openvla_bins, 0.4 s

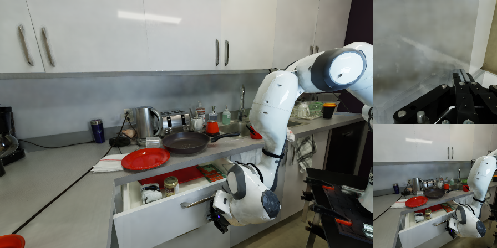R 104 416 661, -40 57 72, 30 82 -49, 0. Camera 375, -6 -97 -23

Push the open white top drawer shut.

110 119 171 128 128 128 0
